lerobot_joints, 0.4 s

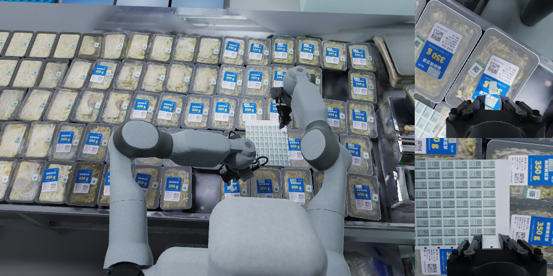R joints 30 78 -115 25 53 -4 -72, 689 -243 89, 0 0 -100, 100 3 0, 32. L joints 143 83 -88 -90 -16 16 60, 415 -37 88, 0 0 -100, -52 85 0, 26. Camera -43 35 1319, 47 2 -88, 5 -100 0
{"right_j1.pos": 29.7, "right_j2.pos": 78.3, "right_j3.pos": -115.3, "right_j4.pos": 24.6, "right_j5.pos": 53.4, "right_j6.pos": -3.9, "right_j7.pos": -71.9, "right_grip.pos": 36, "left_j1.pos": 142.9, "left_j2.pos": 82.5, "left_j3.pos": -88.3, "left_j4.pos": -89.7, "left_j5.pos": -15.7, "left_j6.pos": 16.4, "left_j7.pos": 59.7, "left_grip.pos": 29}

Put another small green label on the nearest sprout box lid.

{"right_j1.pos": 29.7, "right_j2.pos": 78.4, "right_j3.pos": -115.3, "right_j4.pos": 24.4, "right_j5.pos": 53.4, "right_j6.pos": -3.9, "right_j7.pos": -71.9, "right_grip.pos": 36, "left_j1.pos": 143.5, "left_j2.pos": 82.6, "left_j3.pos": -88.2, "left_j4.pos": -89.9, "left_j5.pos": -15.5, "left_j6.pos": 17.0, "left_j7.pos": 59.3, "left_grip.pos": 28}
